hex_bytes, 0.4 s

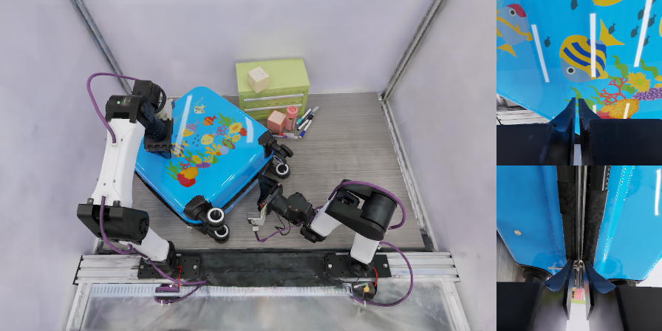R 9 834 420, -77 11 63, -8 -99 7, 12. L -270 689 441, 4 96 29, 100 -3 -4, 0. Camera 951, -3 87 50, 100 4 0

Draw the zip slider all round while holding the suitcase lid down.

800800800800800800FFF7E87E78B68117B5819FFF
